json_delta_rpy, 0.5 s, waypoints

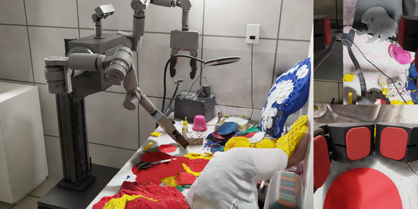R 482 32 5, 46 43 -78, 69 -72 1, 1. L 354 436 289, -1 -3 -100, 100 3 -1, 106. Camera 939 -1679 890, -32 88 -34, 94 34 0

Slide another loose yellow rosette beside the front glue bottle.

{"right": {"position": {"x": -20.6, "y": 27.3, "z": -0.2}, "rotation": {"roll": -0.1, "pitch": 0.1, "yaw": -0.2}, "grip": 0.00}}
